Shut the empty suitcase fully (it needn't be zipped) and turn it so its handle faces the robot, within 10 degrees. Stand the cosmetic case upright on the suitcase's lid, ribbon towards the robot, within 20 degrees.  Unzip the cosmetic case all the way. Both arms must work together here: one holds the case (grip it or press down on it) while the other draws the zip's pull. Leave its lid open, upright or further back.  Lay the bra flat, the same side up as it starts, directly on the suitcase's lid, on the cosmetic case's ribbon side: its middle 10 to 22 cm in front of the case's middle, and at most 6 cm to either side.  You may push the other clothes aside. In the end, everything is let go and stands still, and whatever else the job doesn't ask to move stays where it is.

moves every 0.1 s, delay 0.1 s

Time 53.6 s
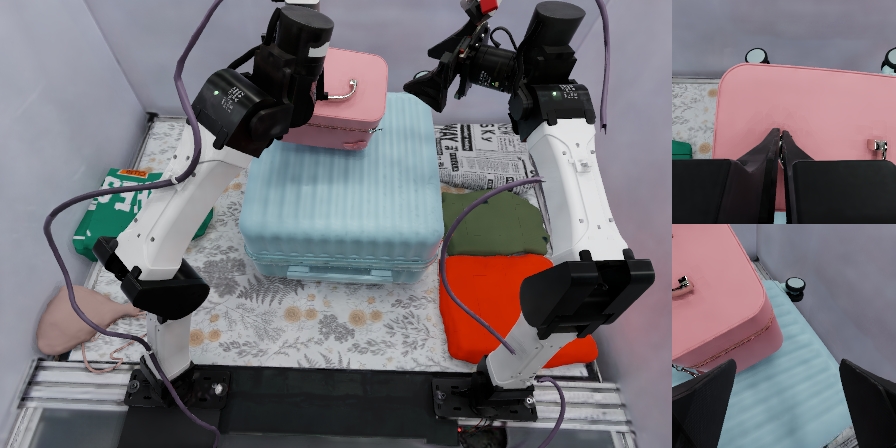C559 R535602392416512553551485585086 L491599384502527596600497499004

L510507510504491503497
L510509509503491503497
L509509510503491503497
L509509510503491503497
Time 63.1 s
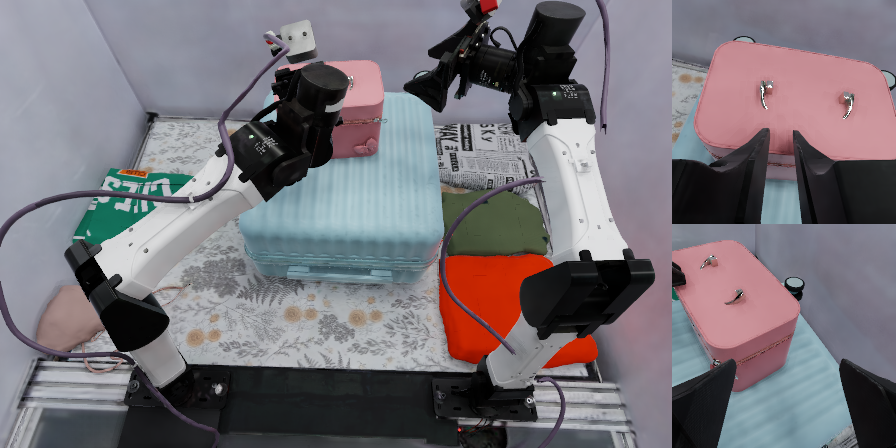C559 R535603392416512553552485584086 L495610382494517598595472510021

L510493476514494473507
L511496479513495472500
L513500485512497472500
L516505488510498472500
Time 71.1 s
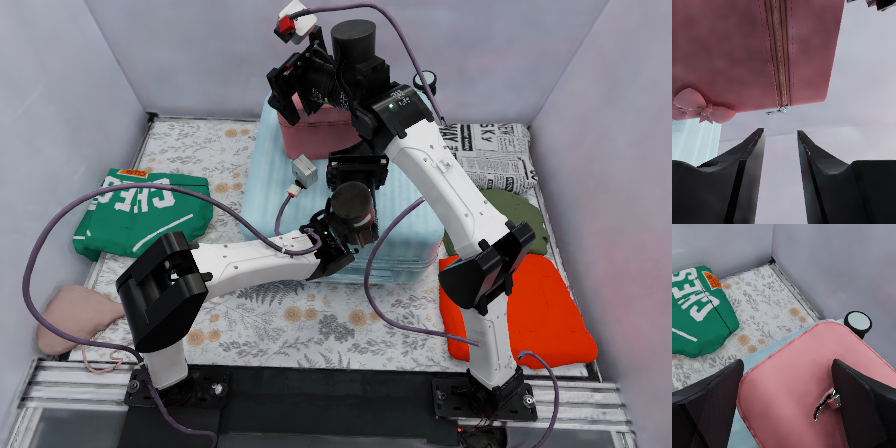C559 R476612391423523559557485581074 L519624374496488599499401488028

R501502499500500499460
R500502499
R501502499
R501502499
R501502499
R500502499
R500502499
R501502499
R501502499
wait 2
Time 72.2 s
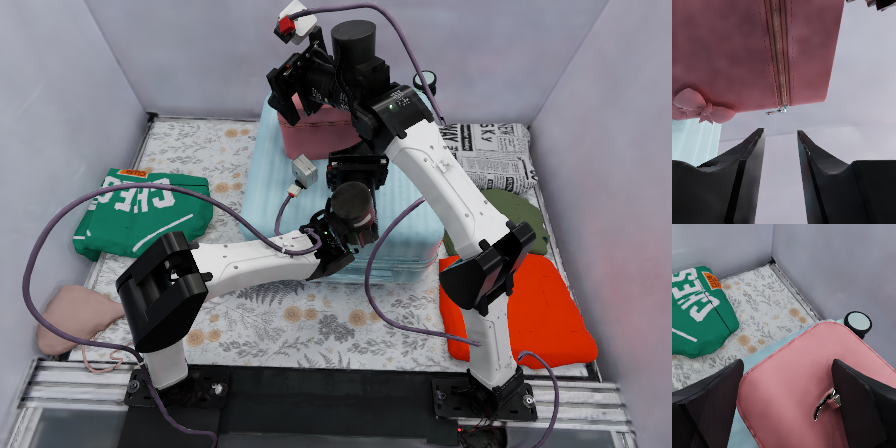C559 R476612391423523559557485581074 L519624374496488599499401488028

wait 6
L501499506
L501499511
L501499511500499500500
L501501512
L499503513
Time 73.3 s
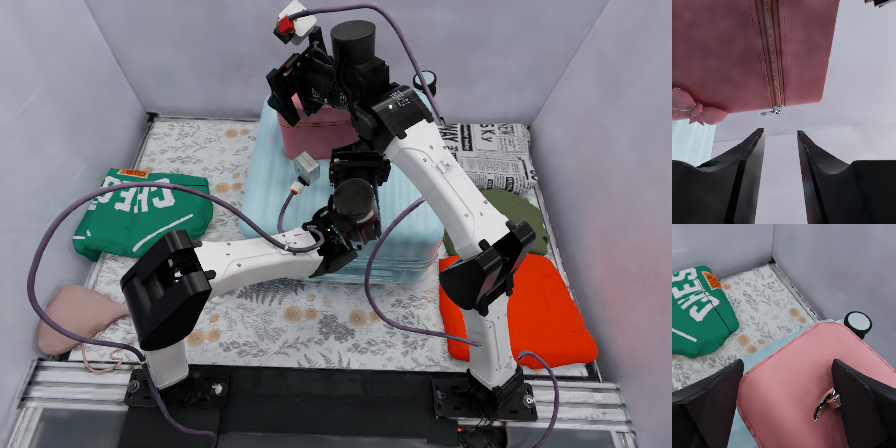C559 R476612391423523559557485581074 L520623375496487599498401487028

L499502513499499502500
L499503511
L499503510
L499503509
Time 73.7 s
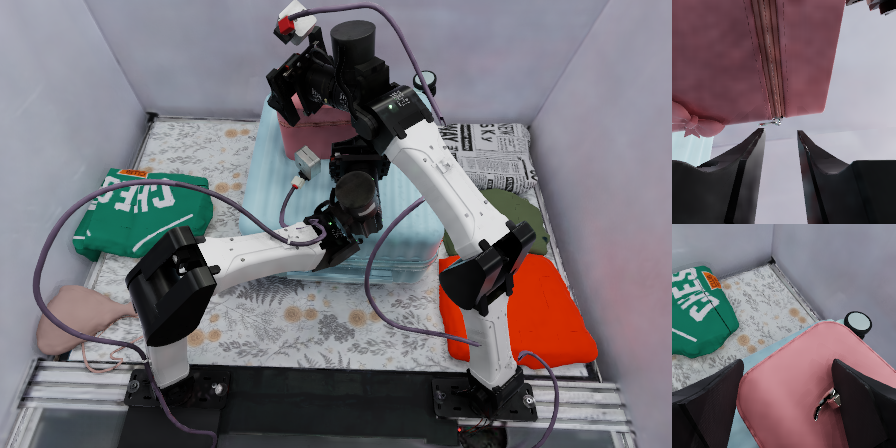C559 R476612391423523559557485581074 L520622378494487599498401487028

L498503510
L497503510
L497503508
L498503506
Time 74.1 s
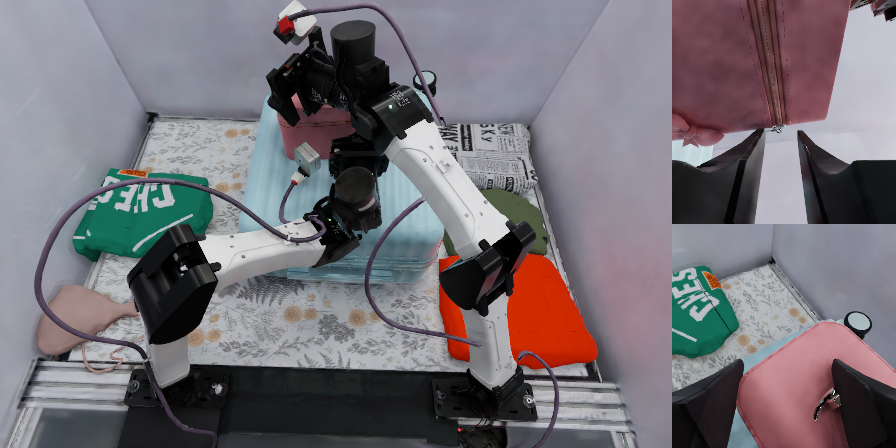C559 R476612391423523559557485581074 L520622380494487599499401487028

L499503504
L498503504
L498503504
L498503504
L498503504
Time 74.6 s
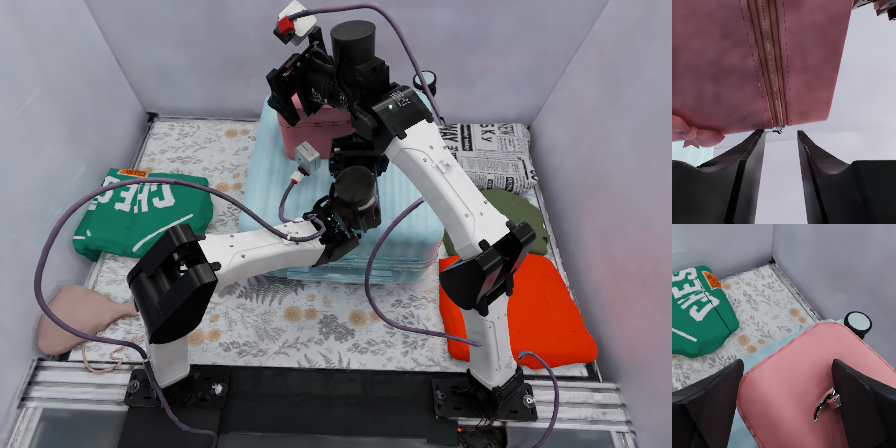C559 R476612391423523559557485581074 L520622380495487599500401487028

L498502504
L497502503
L497502503
L497503503
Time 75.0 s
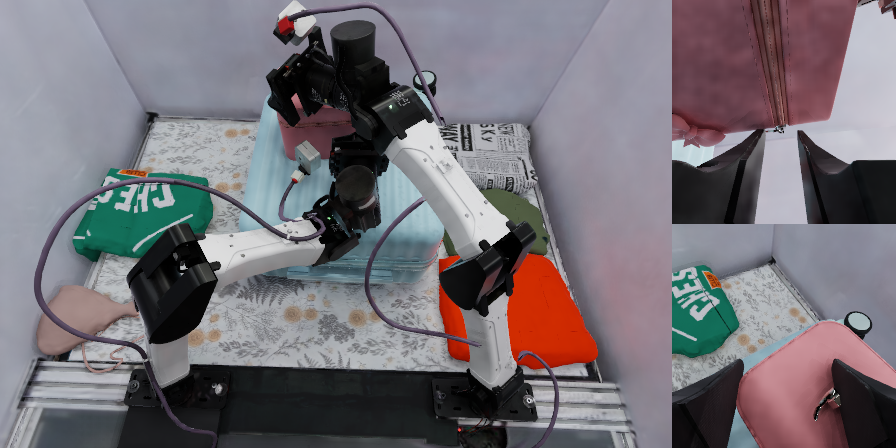C559 R476612390422523559557484581074 L520623380496488599500401488028

L496505503
L496505503
L496504503
L495504503
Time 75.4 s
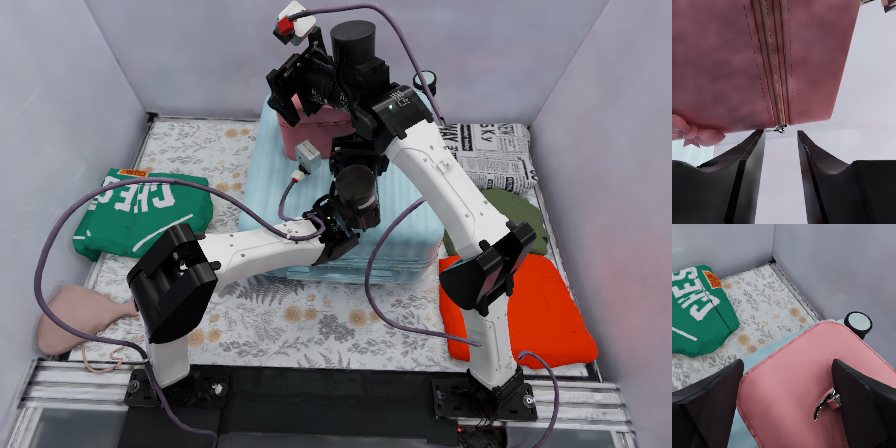C559 R476612390422523559557484581074 L521623380497488599499401488028

L495504503
L495504503
L495504503
L495504503
L495504503
L495504502
L495504502
L496504502500497500472
L496504501500498500472
L496502500500498500481
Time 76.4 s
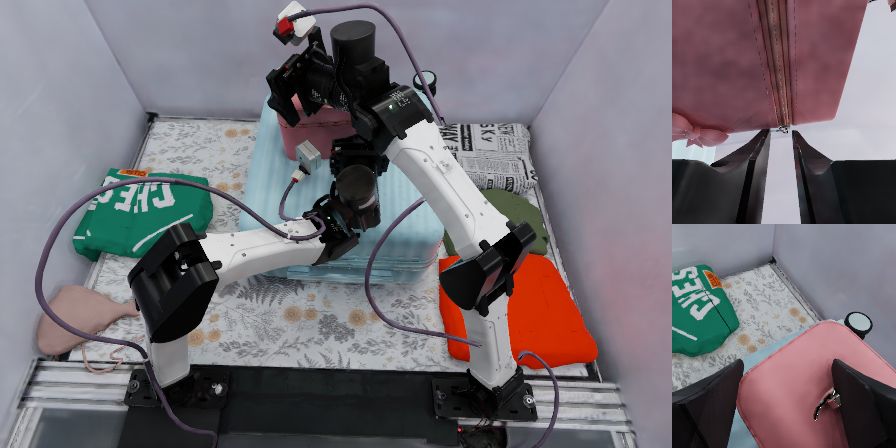C559 R476612390422523559556484581074 L521623381497488599499401488018

L497503500499498501486
L496503500499498501486
L496503500499498500486
L496503500
L497503500
L497503500
L497503500
L497503500
L497503500
L497503500
L497503500
L497503500
L497503500
L497502500
R501499506499502501490 L495500498
R503498512499504501490 L493497495500497500490
R505505514497505499490 L486496495500496499490
R507511516496506498490 L479495494500495498490
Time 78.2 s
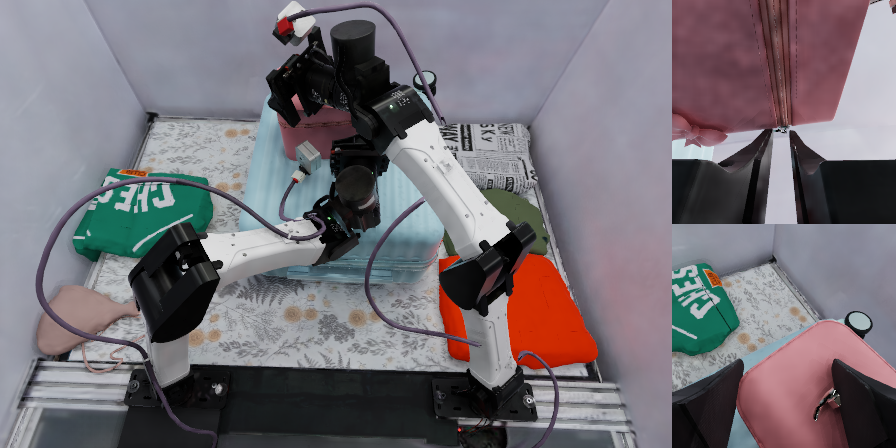C559 R476612390422524558556484581074 L521623381497487599498401487015

R510511518497507498490 L468494496500493498490
R513511519498508498490 L460493499499491498490
R514510520498509499490 L458493500499493499490
R515510521498508499490 L453494501498493499490
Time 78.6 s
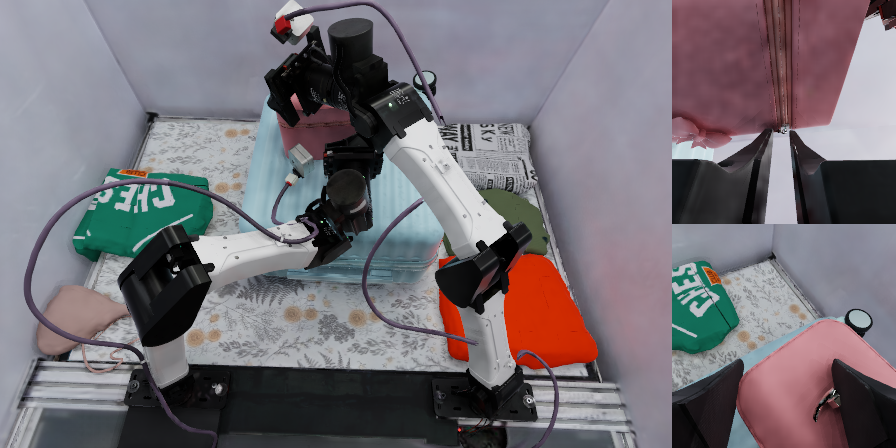C559 R476612390423525559557484581074 L518623379498487599496401487015

R516510521498508499490 L448494502497493500490
R518511522498508498490 L444495503497492500490
R520511525498508498490 L442495505496492501490
R521511526498509498490 L448495506497494501490
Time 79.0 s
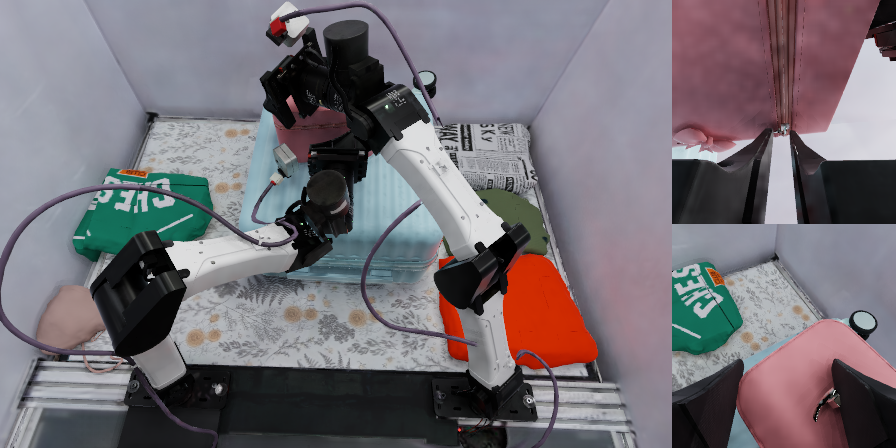C559 R474612389423525558556484581074 L511624378503488599495401489016

R521510526498509498490 L460494508498494500490
R517510523498507499490 L472495508499495501490
R514510520498506499490 L481496508499495501490
R512510519498505499490 L484496507499496501490
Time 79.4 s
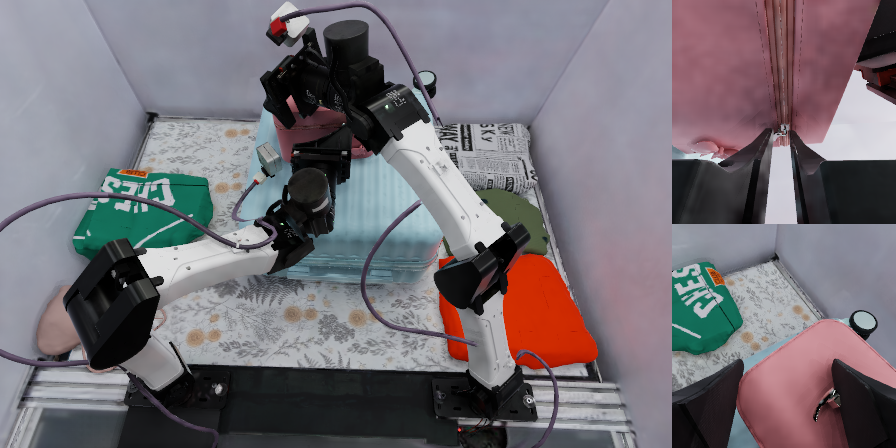C559 R474612389423525558556484581074 L506624377505491599496401491015

R510510517498504500490 L486497507499497502490
R508510515497503500490 L489498506499498502490
R506510513497502500490 L492498505499499502490
R503510511497501500490 L494499505499500502490
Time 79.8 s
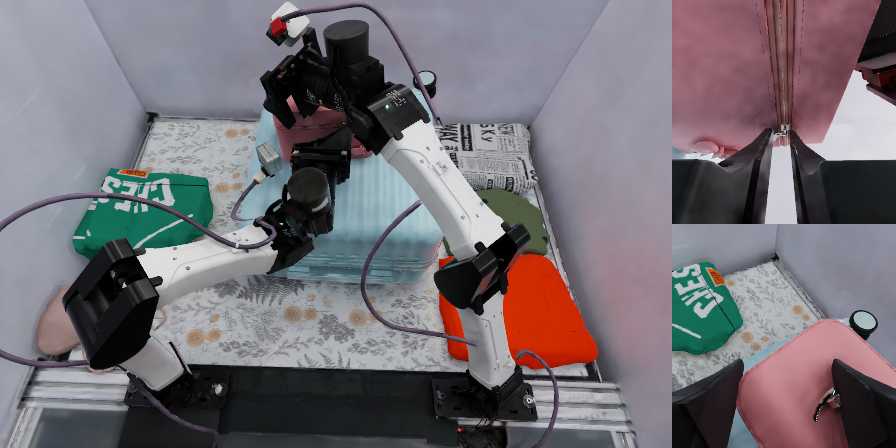C559 R474612389423525558556485581074 L506624377505491599496400491015

R503510511497501500490 L494499505
R503511511497501500490 L494499505
R503510511497501500490 L494499505
R503510511497501500490 L494499505
R504511511497501500490 L494499505
R503510511497501500490 L494499505
R503511511497501500490 L494499505
R504510511497501500490 L494499505
R504511511497501500490 L494499505
R503511511497501500490 L497499503500500502514
R503511511497501500490 L499500501500500501510
R504511511497501500490 L500500500500500500509
R503510511497501500490
R503511511497501500490
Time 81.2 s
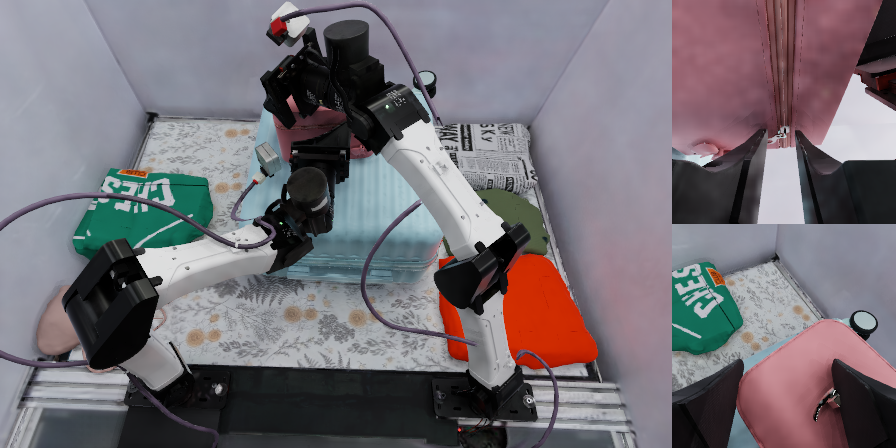C559 R474612389423525558556485581074 L505624378505491599495401491025

R504511511497501500490 L501501502
R504511511497501500490 L501501504
R503511511497501500490 L501500504
R503511511497501500490 L501501504
R503511511497501500490 L501500504
R504511511497501500490 L501500503
R503510511497501500490 L501500503
R504511511497501500490 L501501504
R504511511497501500490 L501501503
R503511511497501500490 L501500503
R503511511497501500490 L501500503
R504511511497501500490 L501500503
R504511511497501500490 L501500501
R504511511497501500490 L500499499500500500500
R503511511497501500490
R503511511497501500490
R504511511497501500490 L500499499500500500476
R504511511497501500490 L500499499500500500476
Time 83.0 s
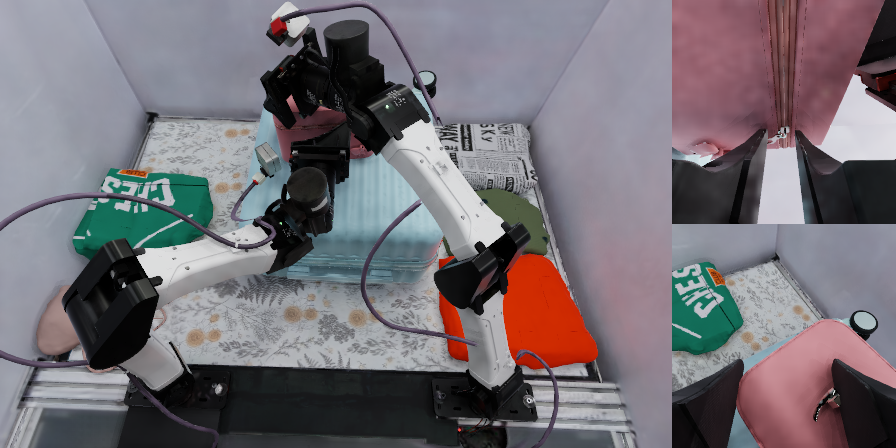C559 R474612389422525558556485581074 L505624378505491599494401491021

R503511511497501500490 L500498499500500500484
R503511511497502500490 L500499499500500500486
R504511511497502500490 L500499499500500500486
R504510511497502500490 L500499499500500500486
R504511511497502500490
R504511512497501500490
R504511511497502500490
R503510511497502500490
R503511511497502500490
R504510511497502500490
R504511511497502500490
R503511511497501500490
R504511511497502500490
R504510511497502500490
R503511511497502500490
R504511511497502500490
R506510513497502500490 L494498500500499502490
R507511515497503499490 L488498501500497504490
R511511517497505499490 L480497501499497503490
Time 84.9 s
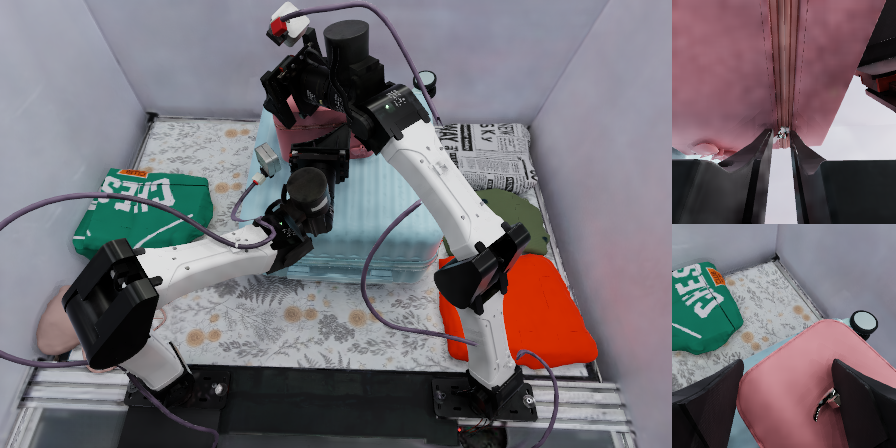C559 R474613389422525558556485581074 L505624378504491600494401491015

R515510520498506499490 L473496502499496503490
R518510524498508499490 L465496503499496502490
R522510527498510498490 L460495504500495501490
R522511526498509498490 L459496504499497500490
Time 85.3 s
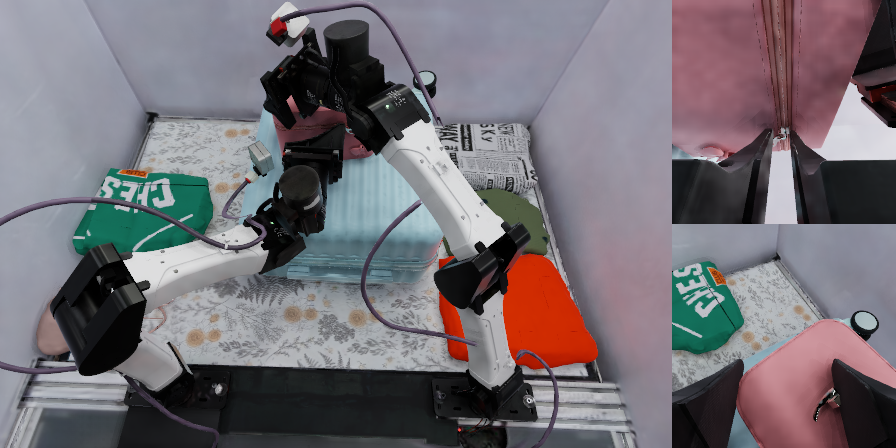C559 R474613389422525558556485582074 L502624377506493600497400493015

R521510526498509498490 L458496504499498500490
R521509526499509498490 L458497504499498499490
R521509526499509498490 L458497504499499499490
R521509526499508498490 L459497505500501499490
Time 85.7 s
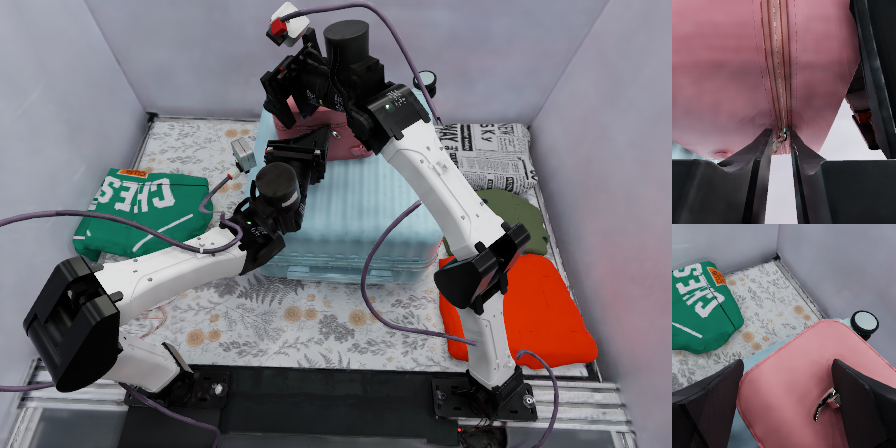C559 R474613389422525558556485582074 L495624377512495599498400495016

R521509525499508499490 L460497505500504499490
R520510525498507499490 L462498505500507499490
R519510524498507499490 L465499505500509499490
R518511523498506498490 L467499505500510499490
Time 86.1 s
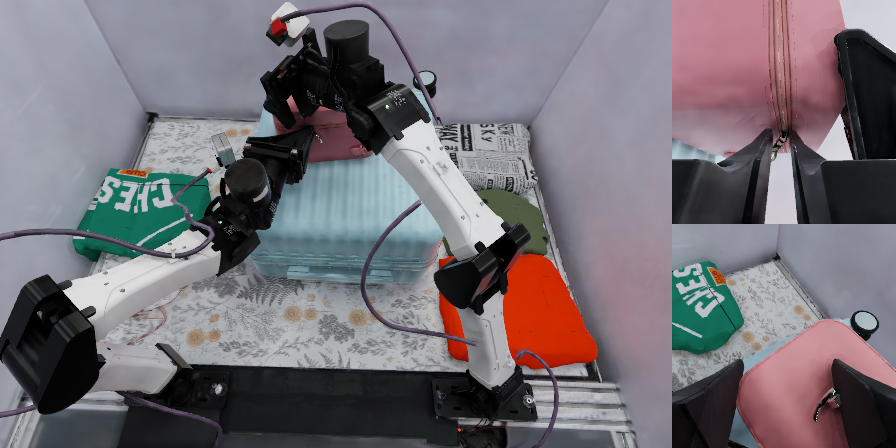C559 R474613389422525558556485582074 L488624377522497598497400497016

R517510522498506499490 L470499504500510499490
R517510521498505499490 L473500504500510500490
R516509521498505499490 L476500504501510500490
R515510519498504499490 L477501506501511500490
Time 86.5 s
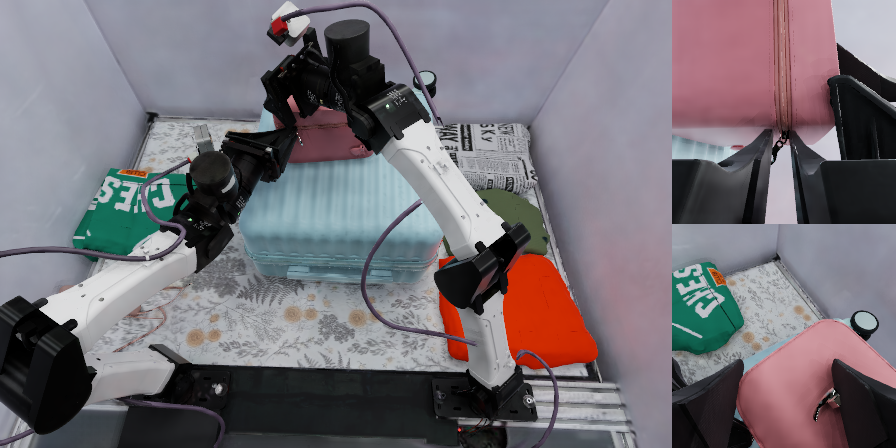C559 R474612389422525558556485582074 L481624377534498594497400499015

R515510518498503498490 L475502508500511500490
R513510515498502499490 L472503512500510500490
R512510513497502499490 L469504517500509500490
R510509510497500499490 L472504522499509500490
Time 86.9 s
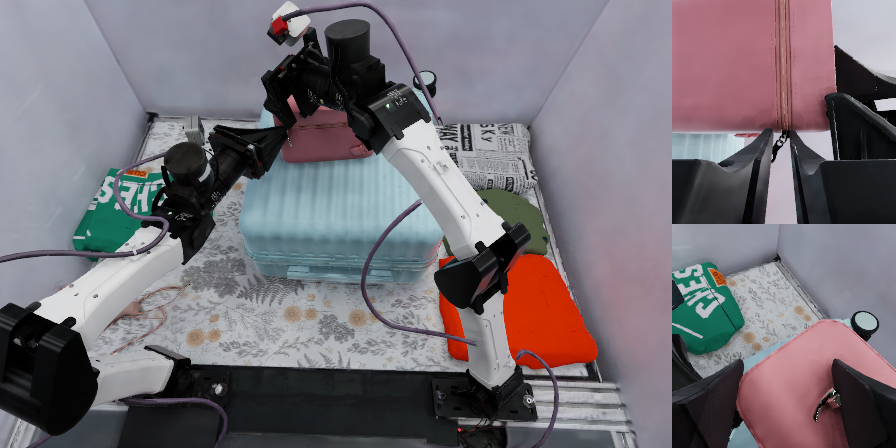C559 R474612389422525557555485582074 L476624377547499588497400500015

R508509507496499499490 L480504523499512500490
R506509505496498499490 L488505523499514500490
R504508502496497500490 L487505525499513500490
R501508499496495500490 L487506529499511500490
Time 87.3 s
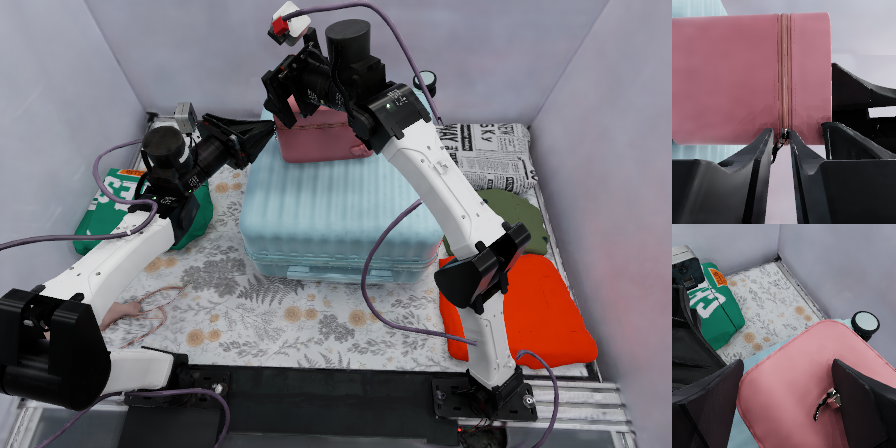C559 R475612389422525557556485582074 L472625381560499580496400502015

R498509495496493500490 L487507532499509500490
R497509494495493500490 L488506531500508500490
R496509493495492500490 L487506531500505500490
R496509491495492499490 L486507536500504500490
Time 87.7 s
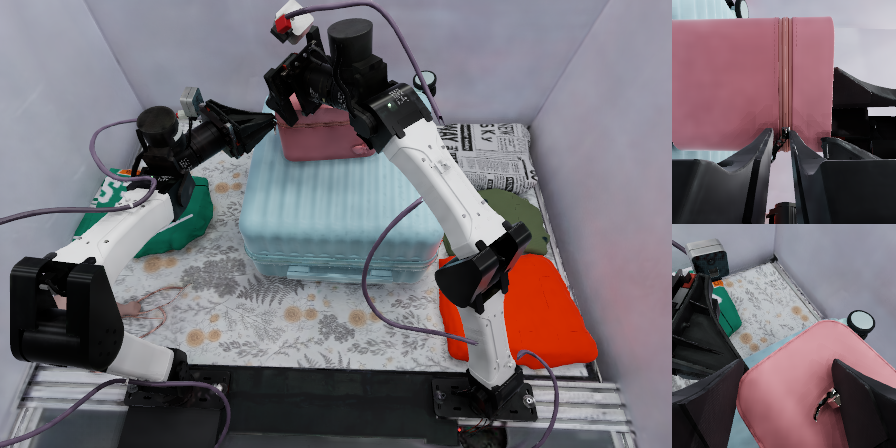C559 R476612390423524559557485581074 L473625385572500570496400503015

R494509489495491499490 L483507540500503500490
R493509488495490500490 L480507544500502500490
R491509485495489500490 L477507547500500500490
R492508487495490500490 L477507542500501500490
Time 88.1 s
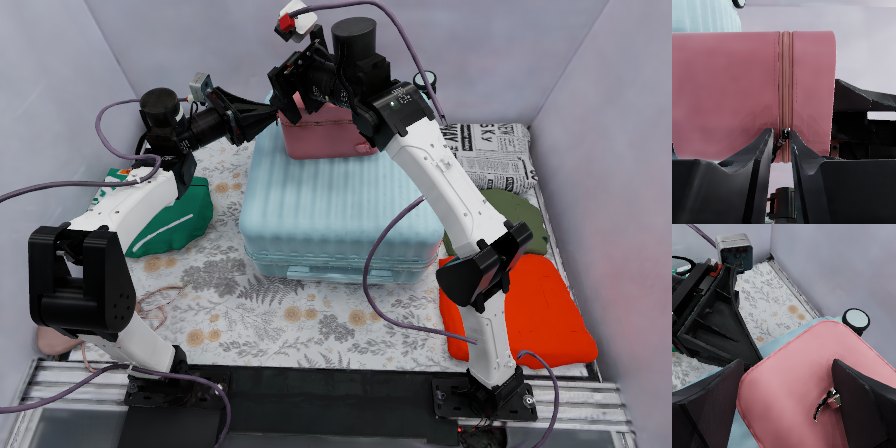C559 R477612391423525559557485581074 L474625392580499561497400503015

R492508487495491500490 L479506537500501499490
R493508488494492500490 L480506530499500499490
R493508490495493500490 L484505519499499499490
R494508492495494500490 L488505511499500500490
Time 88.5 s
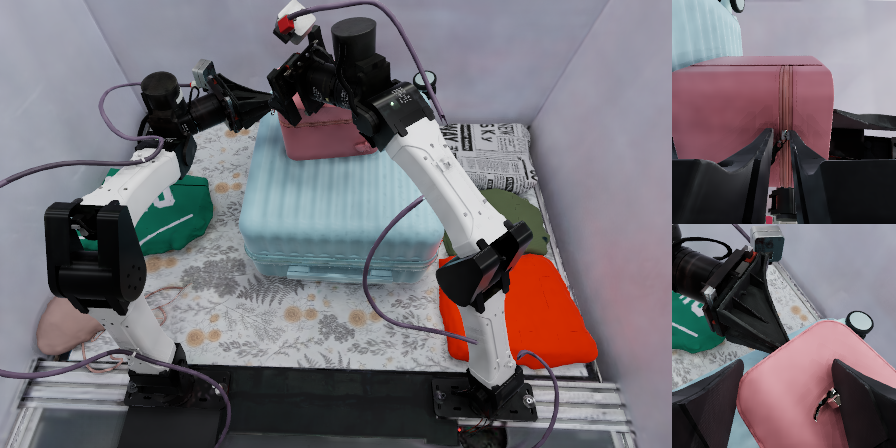C559 R476613390422525557555484582074 L473625399583499556497400503015

R495508494495495501490 L490505508
R495508495495496501490 L492504506500501500490
R495508496495496501490 L494503503500503500490
R495509498496496501490 L496503501500504500490
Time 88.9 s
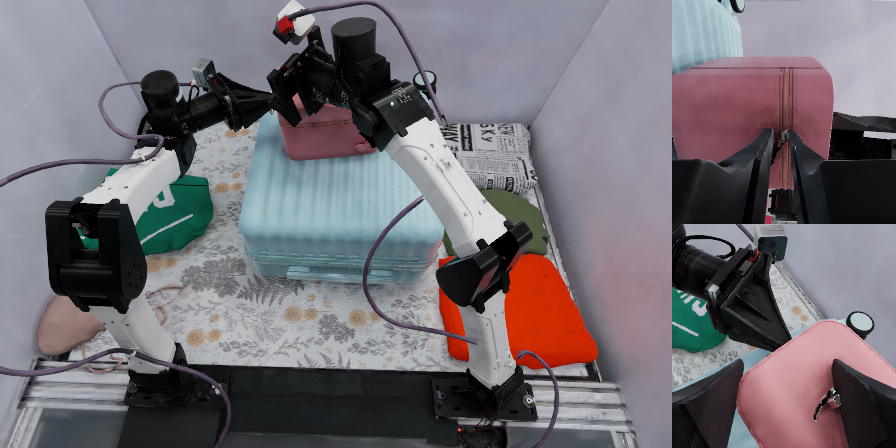C559 R476613390421525557554484582074 L473625399583499556497400503015

R495509498496496501490 L497503500500505500490
R496509498496497501490 L497502500500505500490
R496510498495497500490 L496502500500505500490
R496510498495497500490 L496503500500505500490
R496509498495497500490 L496503500501504500490
R495508499496497501490 L497502500501504500490
R495508498496497501490 L497503500501504500490
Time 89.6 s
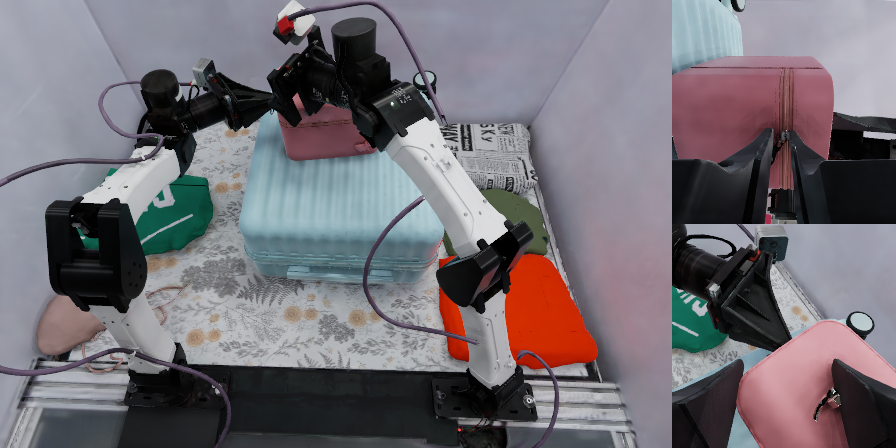C559 R476613390421525557554484582074 L473625399583499555497400504015

R495509499496497501490 L497503499501504500490
R495509498495497501490 L497502499501504500490
R496510498495497500490 L497502499501504500490
R496510498495497500490 L498501500500502500514
R496509498496497500490 L500500500500500500510
R495508499496497501490 L497500500500500500509
R495509499496497501490 L499498496502502500500
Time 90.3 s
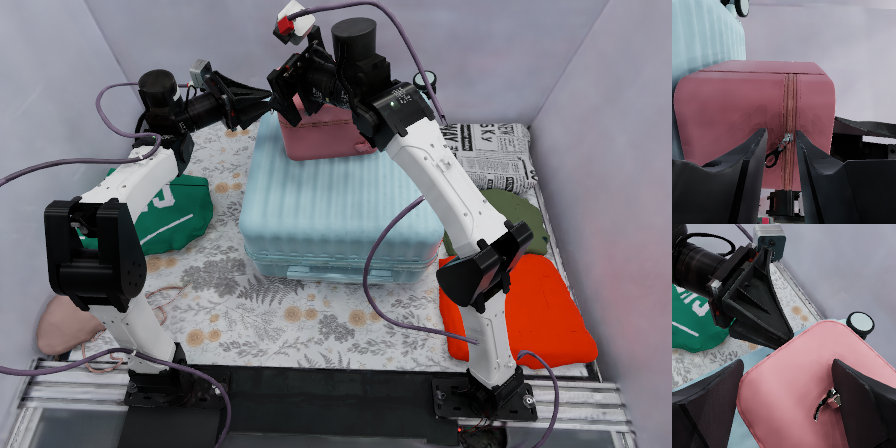C559 R476613390421525557554484582074 L470626401581501558497400507025

R495508498496497501490 L507495490504506500500
R495509498495497500490 L512493490505508500500
R496510498495497500490 L514492491505508500500
R496509499496497501490 L515492491505509500500
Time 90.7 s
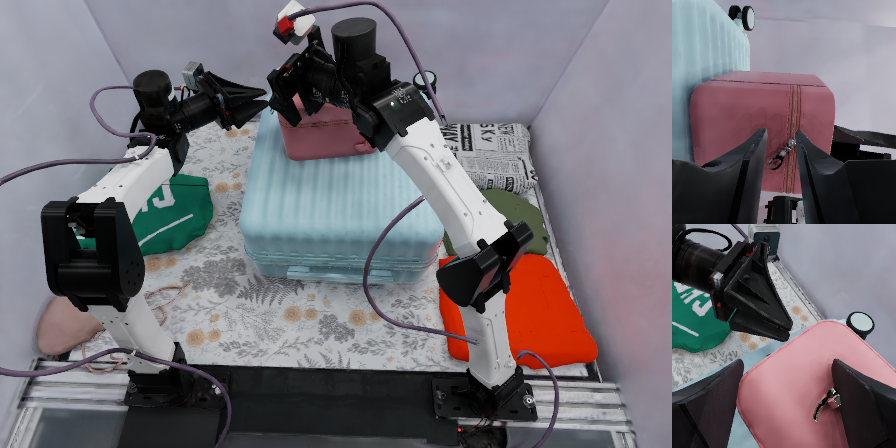C559 R476613390421525557554484582074 L467627403579503561496400509025

R495509499496497501490 L515492491506509500500
R495509499496497501490 L518491491506509500500
R495509499496498500490 L521489491507509500500
R495509500496498500490 L521487490507509500500
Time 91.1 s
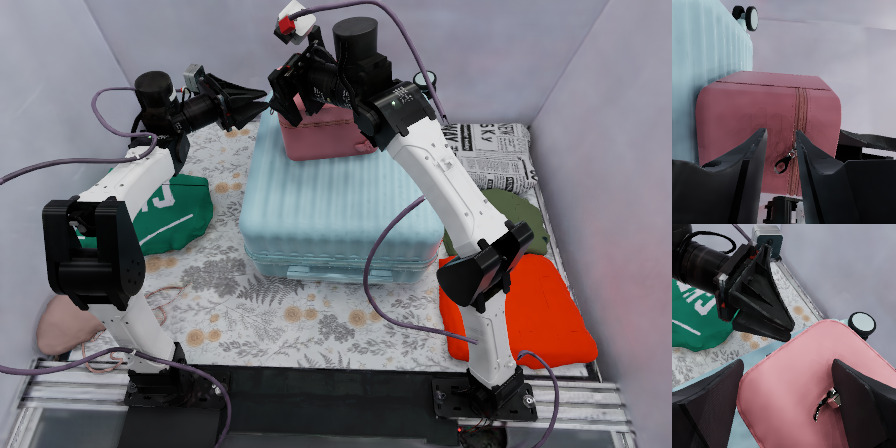C559 R476613390421525555553484583074 L467628403579504561496401510025

R495509500496498500490 L520486490508509500500
R495508500497498501490 L518486489508509500500
R495508501497499501490 L518486489508509500475
R495508502497499501490 L518486489508509500475
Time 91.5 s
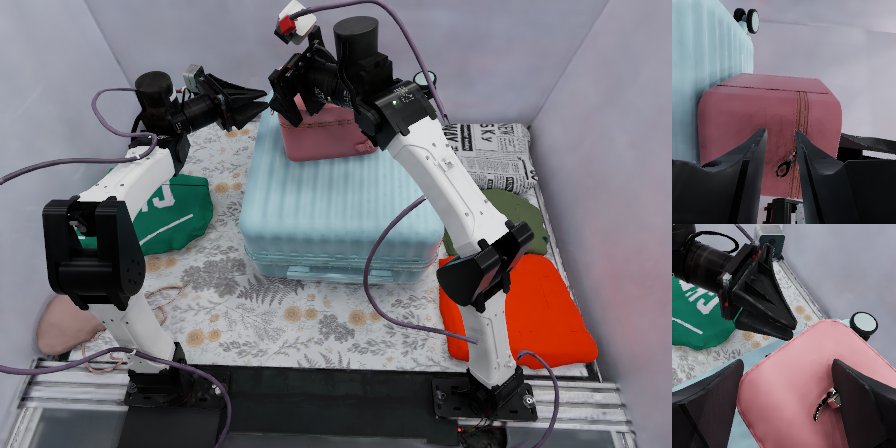C559 R476612389420525555552484584074 L467629403578504562496401511021

R496509501497499500490 L519486489508509500484
R496509501497499500490 L517486490508508500500
R496509501497499500490 L515487490507508500500
R496508501 L509491492506506500500
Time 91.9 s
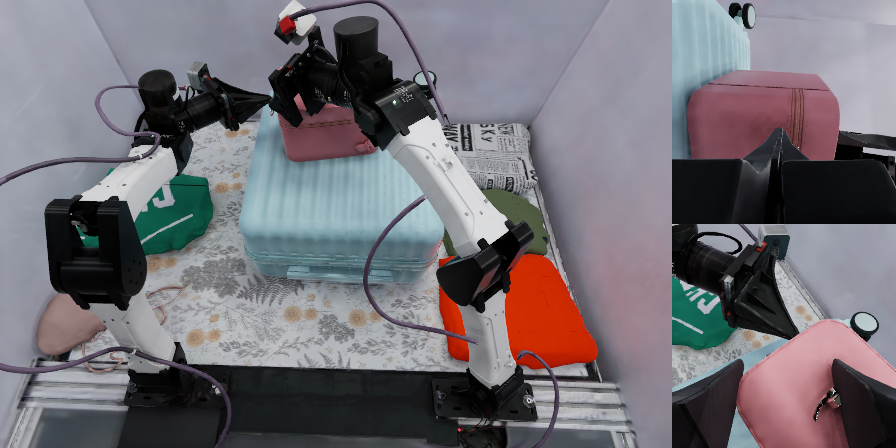C559 R476613389420525554552485584074 L470627402580502559497400508000

R496508501 L503495496504503500500
R496508501
R496508501
R496508501 L499502500
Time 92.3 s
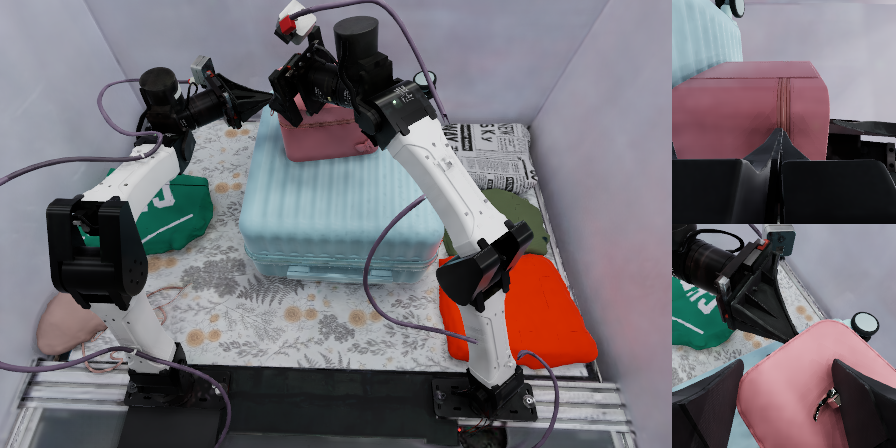C559 R476613389420525554552485584074 L472625401583499556497400503000

R496508501 L499502500
R496508501 L499502500
R496508501 L499502500
R496508501 L499502500
R496508501 L499502500
R496508501 L499502500
R496508501 L499502500
R496508501 L499502500
R496508501 L499502500
R496508501 L499502500
R496508501 L499502500
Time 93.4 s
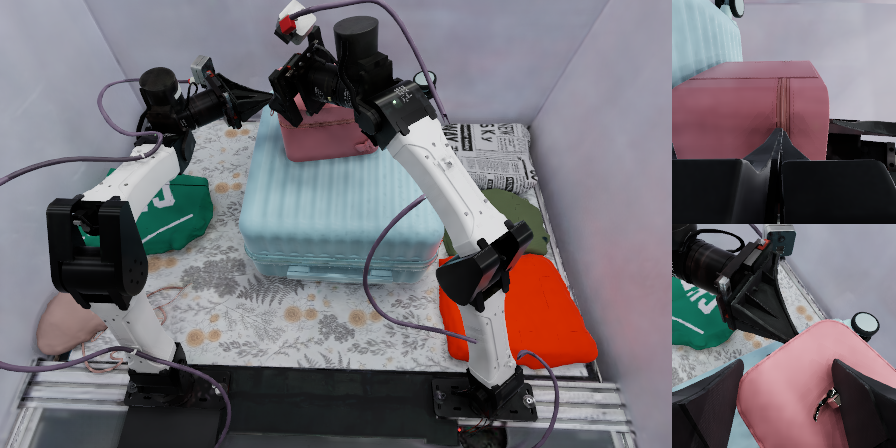C559 R476613389420525554552485584074 L472625401583499556497400503000

R496508501 L499502500
R496508501 L499502500
R496508501 L500502500
R496508501 L500502500
R496508501
R496508501
R496508501
R496508501
R496508501
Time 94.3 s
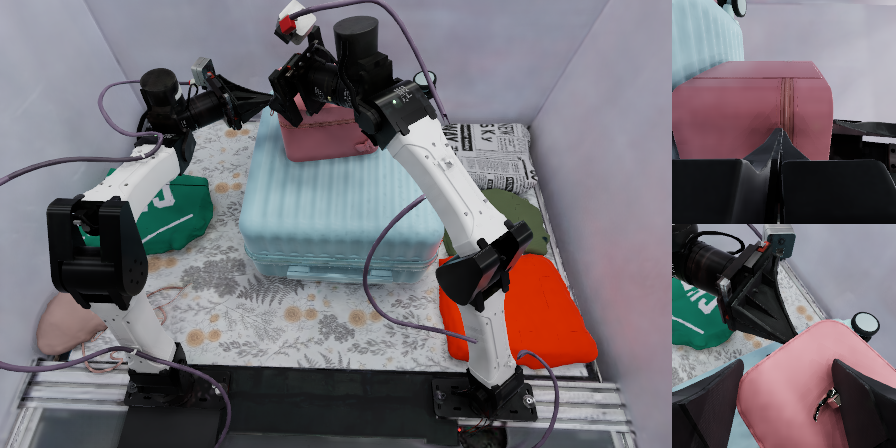C559 R476613389420525554552485584074 L472625401583499556497400504000

R496508501
R496508501 L500499500500500500524
R496508501 L500499500500500500524
R496507501 L500499500500500500522
R496508501
R496508501
